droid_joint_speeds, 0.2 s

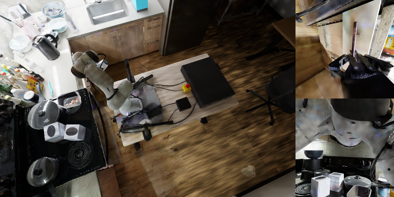R joints -51 49 -21 -116 102 120 -64, 310 -492 -136, 77 1 -64, 64 2 77, 13. Camera -43 474 1254, -13 -36 -93, -94 35 0

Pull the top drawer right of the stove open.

[0.07, -0.08, -0.17, -0.13, -0.23, 0.17, 0.09, 1.00]
